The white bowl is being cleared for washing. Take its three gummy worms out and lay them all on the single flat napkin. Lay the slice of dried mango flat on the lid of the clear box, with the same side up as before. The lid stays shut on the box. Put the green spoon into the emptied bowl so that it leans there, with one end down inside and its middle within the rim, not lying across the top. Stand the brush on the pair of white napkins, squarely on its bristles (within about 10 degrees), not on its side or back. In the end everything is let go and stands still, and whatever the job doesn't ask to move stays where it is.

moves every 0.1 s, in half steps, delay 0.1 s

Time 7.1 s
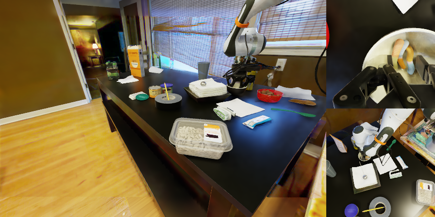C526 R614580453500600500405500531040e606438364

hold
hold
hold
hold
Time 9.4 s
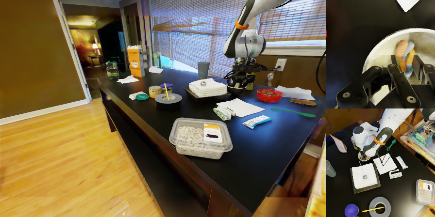C526 R614582453499600500404499529029e606440365

R501512497499500498470
R501510497499500498470
R501510497499500498474
R501510497499500498476
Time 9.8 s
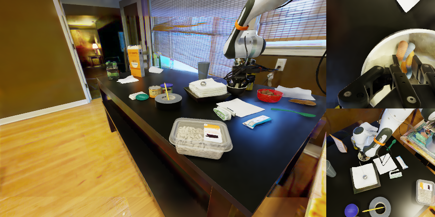C526 R614583453499600500404499529024e606440366

R501510497499500498476
R501510497499500498476
R501510497
R501510497
R499510498
R499510498
R499510498
R499510498
R500490496
R500472496
R500444496
R500416496
R501392493
R502378486
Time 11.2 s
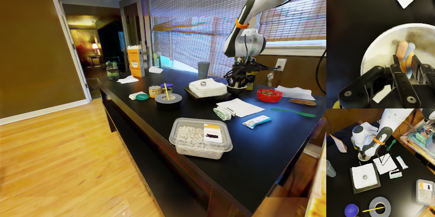C526 R614579455499600502404498529023e606438365

R502386477494502496490
R503402470494502496490
R505432464493502495490
R506458462495504494490
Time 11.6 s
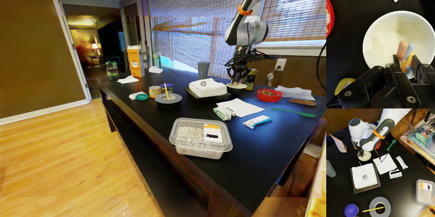C526 R613566458497600502404497528023e607432361

R507474463494504492490
R507480463494504492490
R507478468495504494490
R508476470495504494490
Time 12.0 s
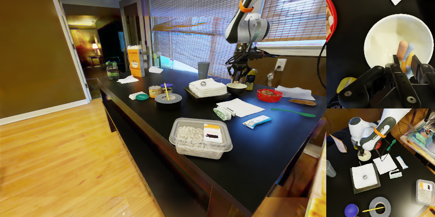C526 R613565456498600502404498528023e607431359

R506476475496504495490
R502480481
R501488488
R501496493
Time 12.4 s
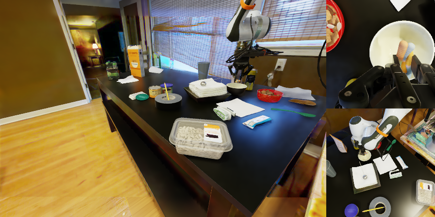C526 R614562453500600500404500529023e607428357

hold
R501506502
R500504504
R499504507
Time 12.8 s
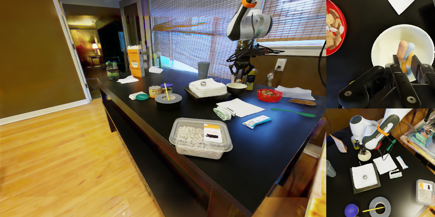C526 R614561452500600499405501530023e607427356

R499504507
R499504507
R499504507
R499504507
R499504507
R499504507
R499504507
R499504507
R499504507
R500502504
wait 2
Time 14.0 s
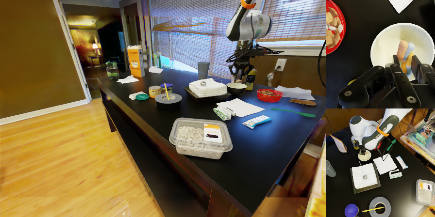C526 R614562453501600499404501530023e606428357

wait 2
R494502478500494500490
R485504456500486500490
R479506428500478500490
R472504405501472502490
R469496390501468502490
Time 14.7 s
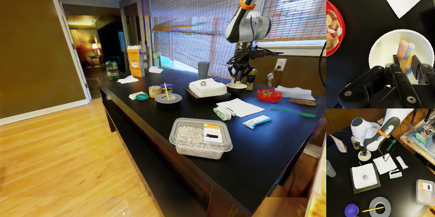C526 R612564449502600499403502525023e606427356

R469488382502466504490
R470484379502466504490
R471482376502466504490
R481482400502474504490
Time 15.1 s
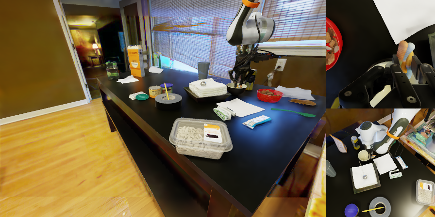C526 R608566438502600499401502512023e605423352

R479486401502472504490
R481492400504470503490
R476498391504466503490
R483496410504474503490
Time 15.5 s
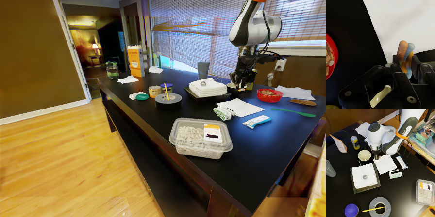C526 R603567425501600499400501497023e606418346

R484512417502472504490
R488524424502468504490
R489532432502468504490
R494540447502478504490
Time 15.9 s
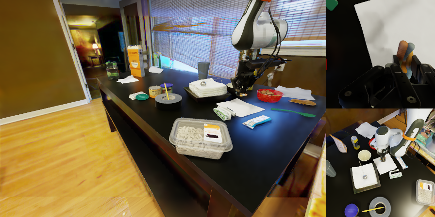C526 R600570414501600499401501483022e606416343

R503542465502486504490
R508542480504492503490
R510532489
R509528491
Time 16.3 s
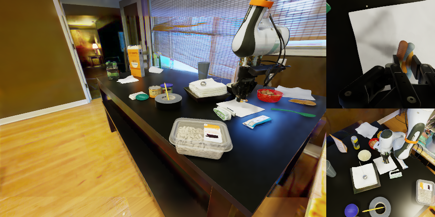C526 R599576410501600499403501476022e605418345

R507524492
R506520495
R505516497
R505516497
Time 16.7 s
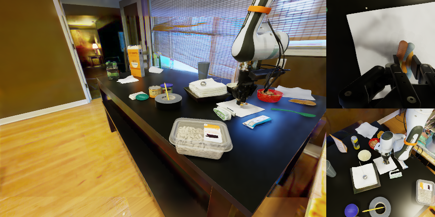C526 R599580409501600499403501475022e605420348

R504518500
R504516500
R505514502
R505514502
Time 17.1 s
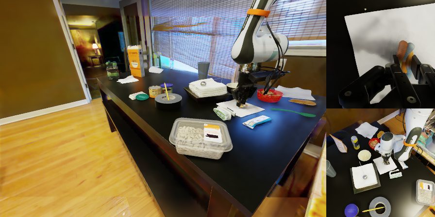C526 R599582408501600499403501475022e604421349

R504510503
R504506503
R505504502
R505502502
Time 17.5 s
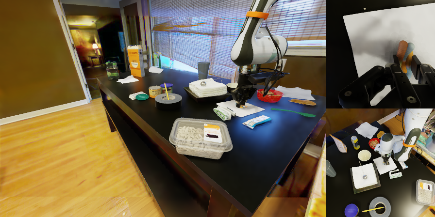C526 R599583409501600499403501475022e604422350

R504502500
R504500500
hold
hold
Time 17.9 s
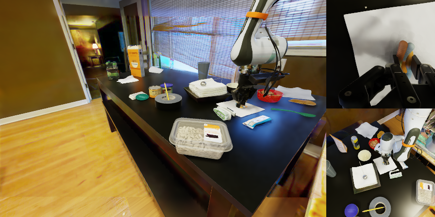C526 R600583409500600500403500475022e605422351

hold
R500500496
R500500496
R500500496
R503500496
R503498496
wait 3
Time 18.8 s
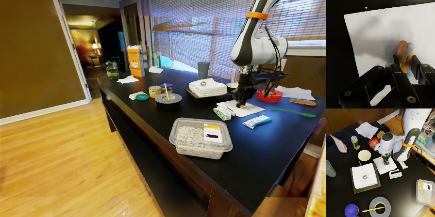C526 R600584409500600500403500475022e605422351

R501498497497500499518
R499498498497500499518
R499498498497500499518
R499498498497500499510
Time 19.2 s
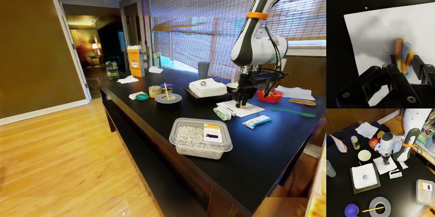C526 R600584409500600500403500475034e605422351

hold
hold
hold
hold
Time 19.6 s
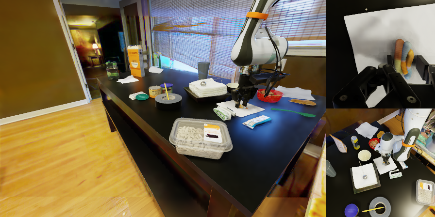C526 R600584408500600500403500475040e605422351

R497496504
R497496504
R498496505
R499498503
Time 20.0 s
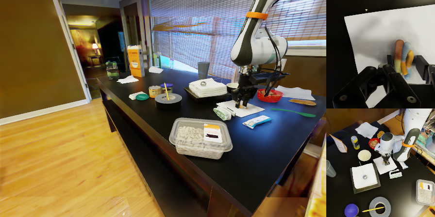C526 R600584408500600499403500474040e604422351

hold
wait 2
R500480500
R502460499
R522440491503492501495
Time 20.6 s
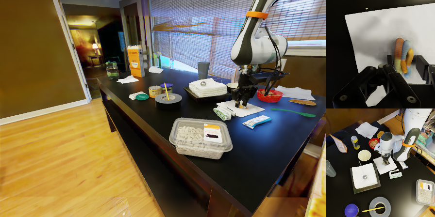C526 R600583409501600499403500474040e605421350

R544428481503482501495
R568434465501472502500
R582442454501464502500
R582452454499464503500
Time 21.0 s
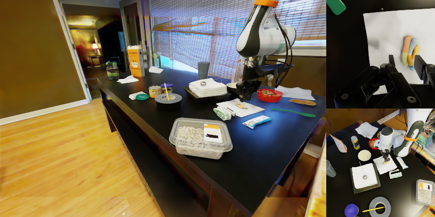C526 R604575409501600500405501469035e608417345

R586462452501462502500
R588468453501460502500
R581474456501462502500
R584476457501460502500
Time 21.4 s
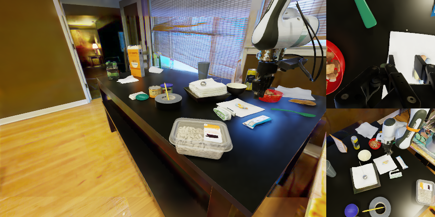C526 R618569403501600499413500452035e616411339

R586476458501460502500
R584478462501460502500
R578476464503464501500
R568476467503466501500
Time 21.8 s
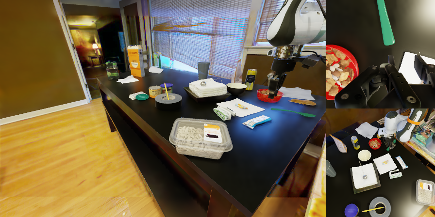C526 R631567398501600499422500437035e622408335

R557478470503470501500
R545480474501474502500
R538482477501478502500
R526488485503484501500
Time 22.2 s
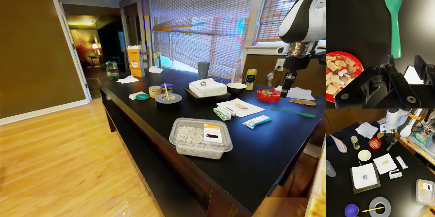C526 R639564395501600499431500428035e625406331

R523490487503486501500
R521490488503486501500
R523490487503486501500
R525490488503488501500
